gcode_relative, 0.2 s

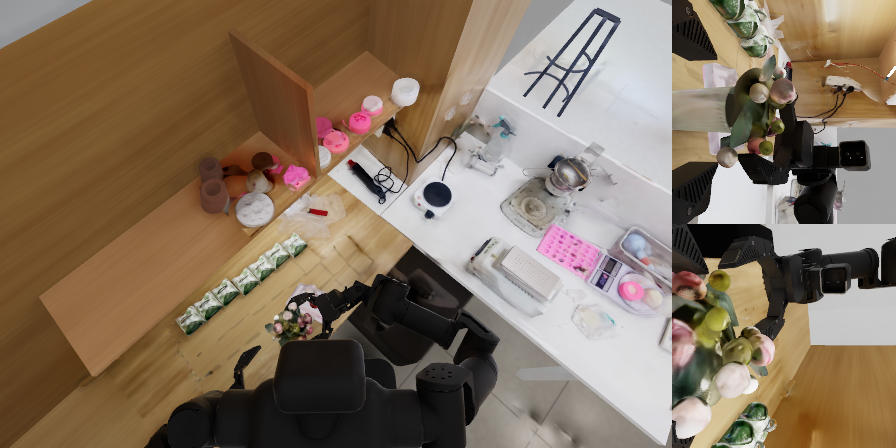R 203 109 117, -45 85 -26, 89 47 0, 106. L 140 152 110, 81 -57 -16, -58 -82 0, 92. Camera 64 -39 1214, 41 0 -91, -2 -100 -1

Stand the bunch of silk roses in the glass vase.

T1 G91 G1 X-0.3 Y-0.4 Z-0.9 A0.0 B0.0 C0.0 S107.3
T2 G91 G1 X0.0 Y0.0 Z0.0 A0.0 B0.0 C0.0 S92.3
